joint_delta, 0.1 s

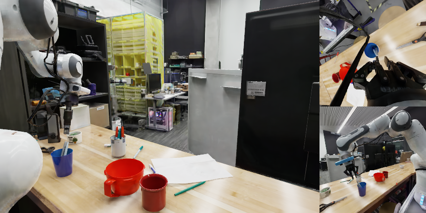R joints 45 25 -5 -92 5 98 71, 425 395 161, -32 -18 -93, 49 81 -33, 24. Camera -38 -386 442, 82 53 -21, 54 -84 -1

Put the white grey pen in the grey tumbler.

R509500495502504479558499
